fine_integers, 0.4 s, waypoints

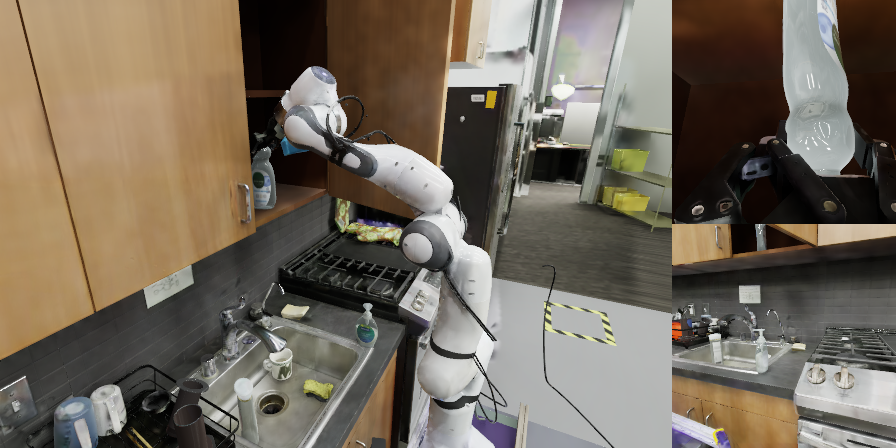R 655 -75 702, 76 -12 -64, 16 99 0, 53. Camera -107 814 880, 46 -82 -34, -87 -49 0
65464,-7485,70156,1775,22611,-838,5336

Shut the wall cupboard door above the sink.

65508,-7476,69840,1812,22705,-789,8516
